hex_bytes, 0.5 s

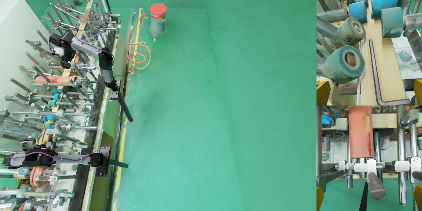R -668 849 757, -47 88 1, 3 0 100, 93. L -883 1091 223, -4 42 90, 99 15 -3, 87. Camera 2034, 0 91 42, 100 0 0

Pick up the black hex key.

8008008008008008000007A38328227FD7CB8F80E0
